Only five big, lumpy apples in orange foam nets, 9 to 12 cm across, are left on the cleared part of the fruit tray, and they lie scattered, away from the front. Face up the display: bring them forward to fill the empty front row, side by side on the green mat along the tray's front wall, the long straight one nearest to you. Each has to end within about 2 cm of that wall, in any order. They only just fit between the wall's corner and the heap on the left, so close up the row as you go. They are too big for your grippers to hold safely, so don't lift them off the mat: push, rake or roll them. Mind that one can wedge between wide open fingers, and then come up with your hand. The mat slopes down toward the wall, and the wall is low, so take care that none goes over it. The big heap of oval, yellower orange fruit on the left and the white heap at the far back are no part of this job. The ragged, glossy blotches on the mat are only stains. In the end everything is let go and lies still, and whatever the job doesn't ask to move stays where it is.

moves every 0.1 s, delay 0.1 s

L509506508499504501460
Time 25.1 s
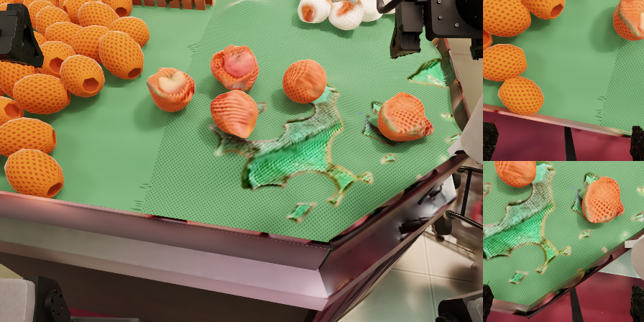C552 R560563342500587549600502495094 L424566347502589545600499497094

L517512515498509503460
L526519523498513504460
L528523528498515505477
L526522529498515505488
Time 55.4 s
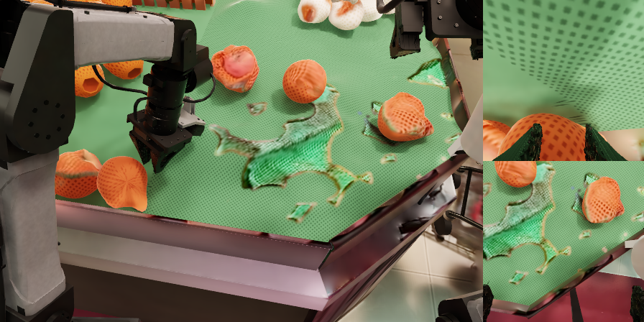C552 R560563342500587549600502495094 L457629351467592480576513436032

L497510498494499504500
L496511497494499504500
L496511495494499503500
L496510495494500503500
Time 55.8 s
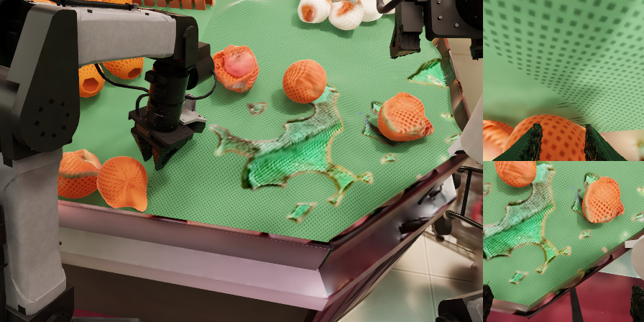C552 R560563342500587549600502495094 L457629352467592480576513436032

L496510496494500503500
L496510496494500503500
L496509496495500503500
L497505497497500502500
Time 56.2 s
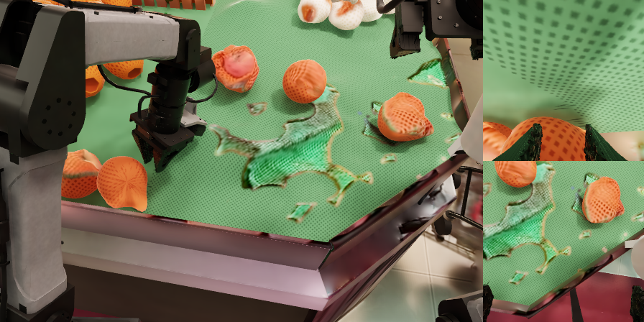C552 R560563342500587549600502495094 L457631351466591477576512436032

L498501499
hold
hold
hold
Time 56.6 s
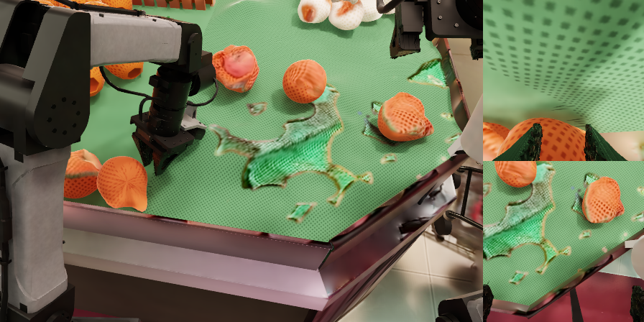C552 R559563342500587549600502495094 L457631351464590475576512436032

hold
R494506511501501502460 L496494504502500498500
R487512522501502505460 L493487507504500497500
R481519533502503507474 L491480509505501496500
R476524540502504509493 L488473511507501494500
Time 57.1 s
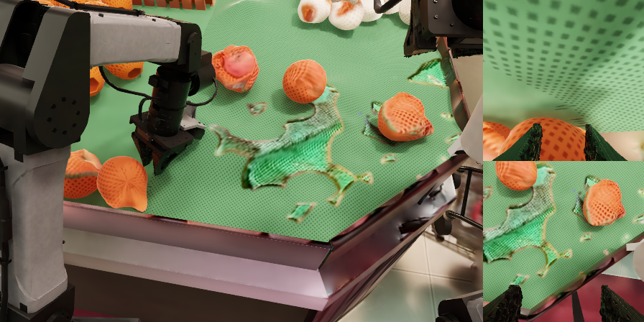C552 R559564345500587550600503494053 L456631351464590475576512436032

R473525542503504511500 L488466513509502493500
R479515533504504509500 L491468510509502494500
R479514533504504510500 L492467510509503493500
R477516535504504510500 L491468509509503493500
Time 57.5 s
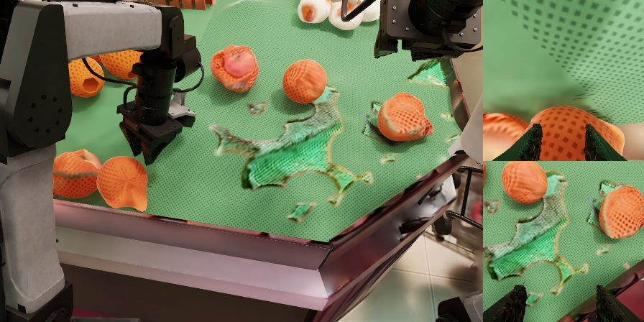C552 R554571354497587549599509491049 L453627353468592478577512438032

R474523539503504511500 L488465510509503492500
R478521531502503509500 L491468509509503493500
R478519532503503510500 L491467509509503493500
R477517534504503511500 L491467507509503492500
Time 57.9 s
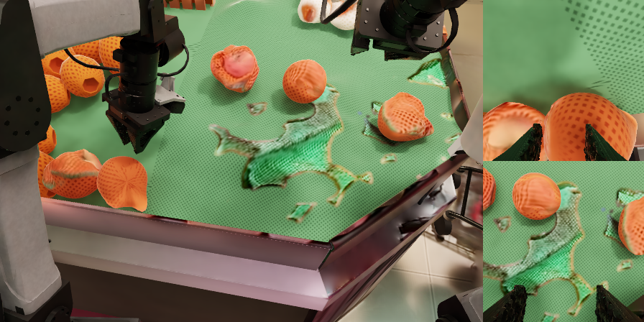C552 R548577364492585552598516488049 L449620356471594484577513438032

R474522539504503512500 L489465508510503491500
R478521531502503509500 L492469507509502492500
R477521531502503510500 L494468507509503492500
R475518533503503510500 L494468507509503491500
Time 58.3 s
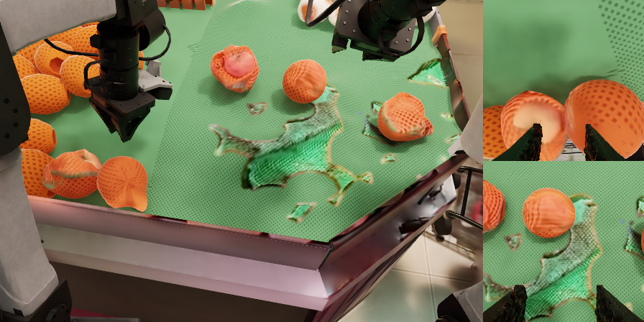C552 R544583373488584554596523485049 L445614358474596488577514438032

R473521538503503511500 L491465508510503490500
R477518531502502510500 L494468506510503491500
R477515532503502510500 L494467506511503491500
R475511536505503511500 L495467506510504491500
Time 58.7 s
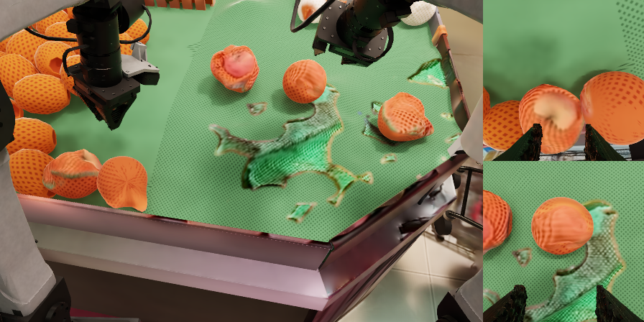C552 R539591381484583554594530482049 L441607360478597493578514439032

R472513541505503512500 L492465508511503490500
R475509535504502511500 L494469507511503491500
R474506536504502511500 L494469506511504491500
R473502538505503512500 L493468506511504490500
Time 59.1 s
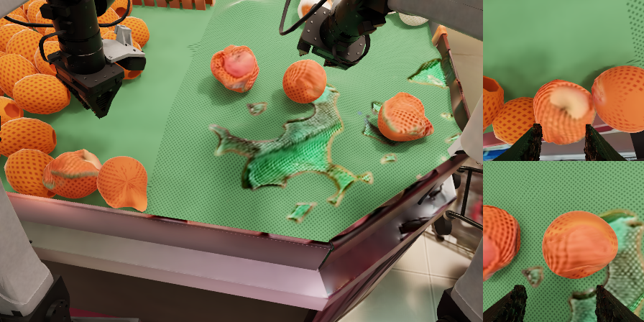C552 R534597390480581555591536479049 L437602361482598497578513439032

R469504544506503513500 L491464509512504490500
R474506534504502510500 L494468508512504491500
R474507534503502510500 L495469507512504491500
R475503534503502510500 L495471506512504491500
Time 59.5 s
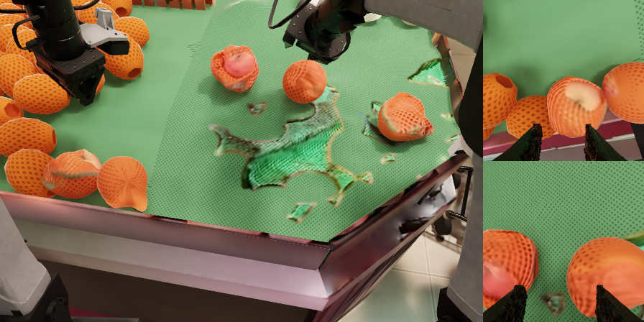C552 R528601400476578557587543477049 L433596363486599502579512440032

R474501536504502511500 L493471508513504492500
R476503531503501510500 L494472507513504493500
R480504522502501508500 L499474506512504493500
R482501519502500507500 L500476507511504493500
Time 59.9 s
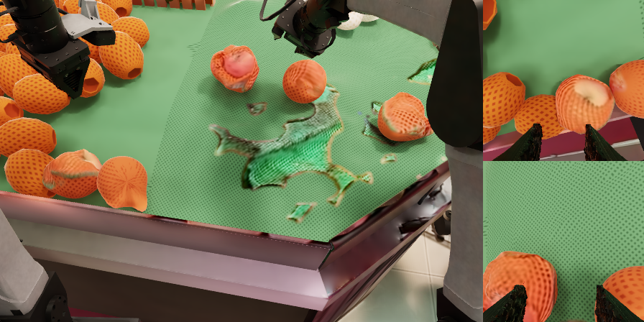C552 R523602410472575560583550476049 L429593364490599505579511440032

R483500518502500507500 L500478508511504494500
R483499518502500506500 L499479508511504494500
R485501515501500506500 L500482507510504495500
R486503513500500505500 L500482507510503495500
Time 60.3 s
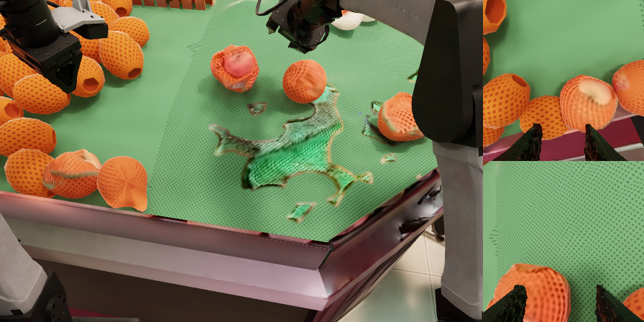C552 R521602414470573561581553476049 L427591365493599508579511440032

R486504511500500505500 L500482508510503495500
R487505510499500504500 L500481508510503495500
R487507509499499504500 L500482508510503495500
R488507506499499503500 L502484507509503495500
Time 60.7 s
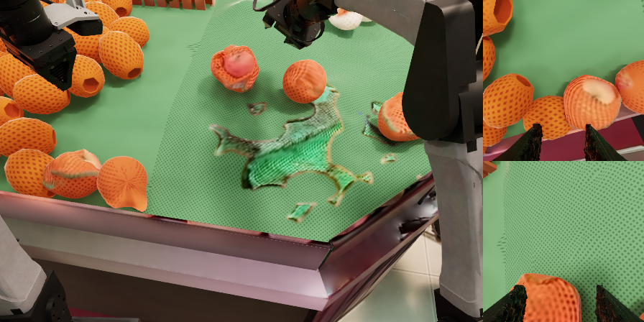C552 R519601418469571563579556476049 L426590365494599509579511440032

R491508502498499503500 L503486507508503495500
R492507501498499502500 L504486507508503496500
R492507501498499502500 L504487507508503496500
R492507501498499502500 L504489506508503496500
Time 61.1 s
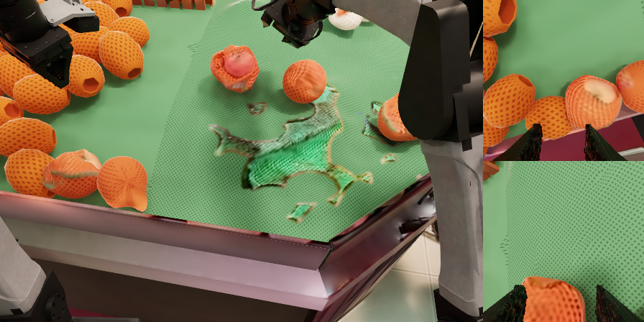C552 R518601418468571563579557476049 L425589365495599510579510439032

R492508501498499502500 L504489506508503496500
R493508500 L503489506508502497500
R496505499 L503490506507501498500
R498501500 L502492506506501499500
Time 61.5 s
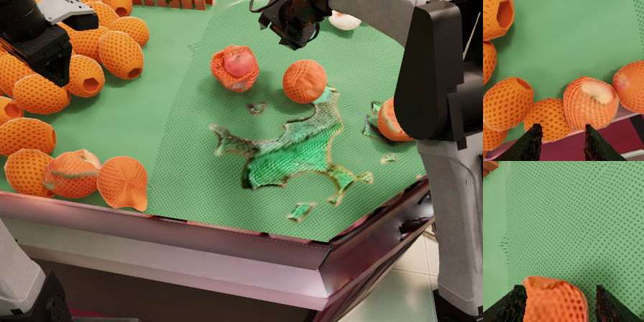C552 R517603419467571562578557476049 L426588365497599511578509438032

R500498500 L501496506504500500500
R500498500 L500500505
L499501503
hold
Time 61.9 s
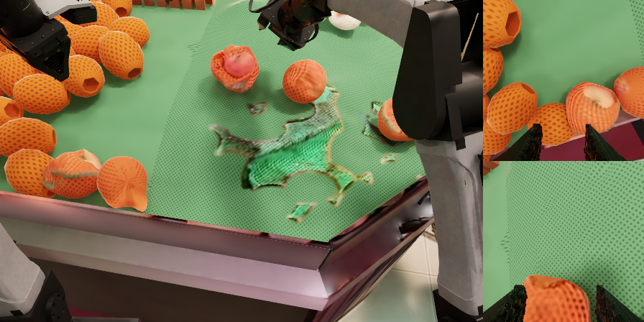C552 R516603419466571562578558476049 L426586366499599516578511438032

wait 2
L500502498
L500502498
L500502498
L500501499
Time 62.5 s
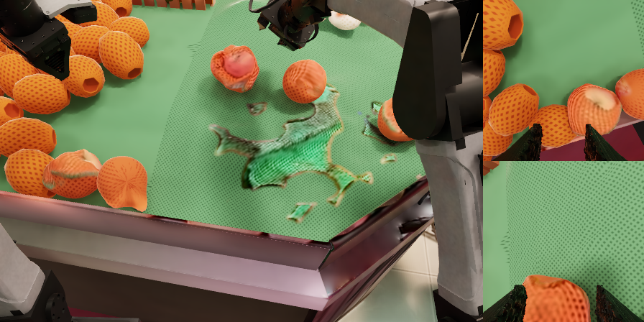C552 R516603419466571562578558476049 L426586367498599517578512438032

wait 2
R496512506
R491525512
R490526513
R487532517501499500500
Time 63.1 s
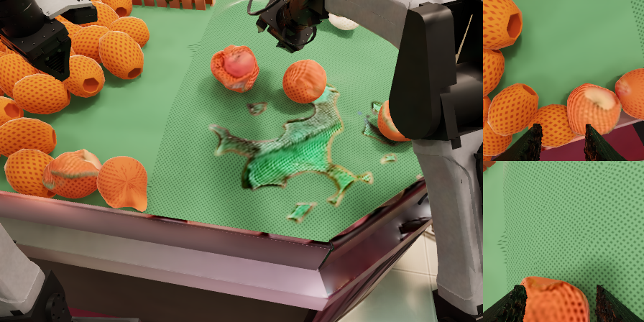C552 R515607420467572560578557475049 L426586367498599517578512438032

R486529521
R489516521505500502500
R485510517505500502500
R480505514504500502500
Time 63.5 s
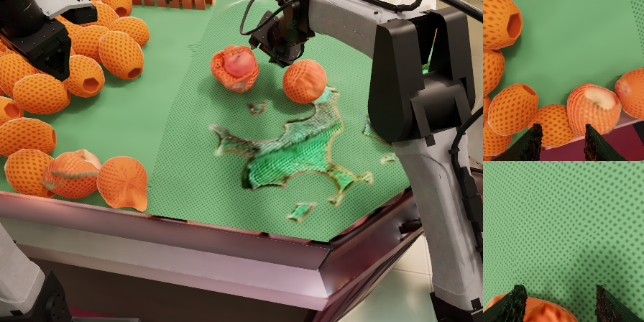C552 R512618423466574558579556474049 L426586367498599517578512438032

R476500506503500503500
R478502496499501504500
R483509486491502507500
R482513480485501510500
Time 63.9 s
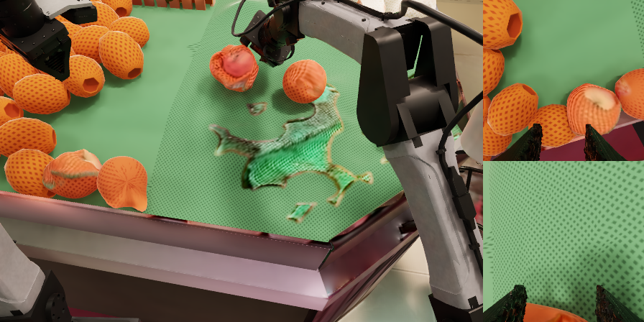C552 R507617425464572560577559475049 L426586367498599517578511438032

R481515472480499513500
R479519465476497515500
R480522457473495515500
R481524450470492515500
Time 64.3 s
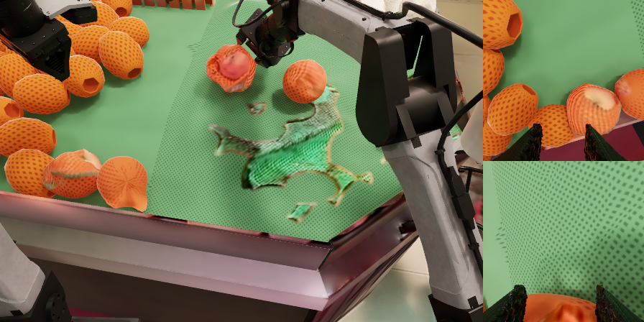C552 R503616422457573554568565467049 L426586367498599517578511439032

R477522439468488515500
R472520429467483514500
R471519433471483511500
R463519424472479508500
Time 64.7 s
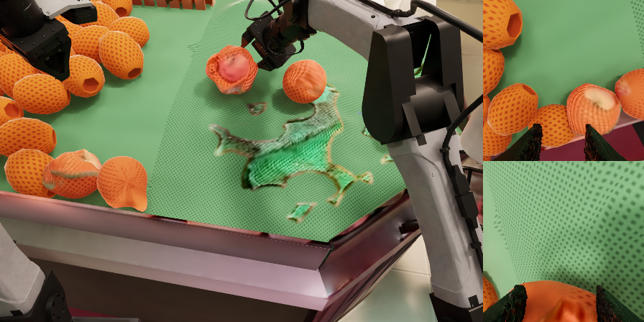C552 R504617418448573544562568460049 L426586367498599517578511439032

R464518429475481505500
R468517436478483504500
R464515428478479502500
R466515432480480502500
